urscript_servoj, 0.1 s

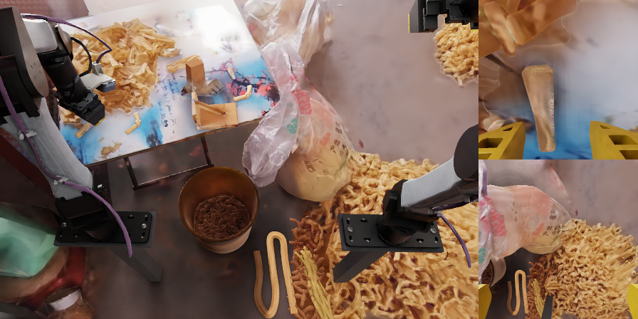R joints -12 77 99 -82 -5 -12, 279 -355 318, 50 -1 -87, 1 -100 2, 93. L joints 19 103 65 -54 0 50, 283 407 34, -4 -1 -100, -52 -85 3, 41. Camera -244 0 718, 51 2 -86, 2 -100 -1
servoj([-0.2067, 1.3421, 1.7219, -1.4341, -0.0879, -0.2066]) # right
rq_move(0) # right
servoj([0.3242, 1.8045, 1.1332, -0.9436, -0.0027, 0.8699]) # left
rq_move(142) # left

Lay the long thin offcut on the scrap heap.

servoj([0.3353, 1.8276, 1.1065, -0.8582, -0.0003, 0.8814]) # left
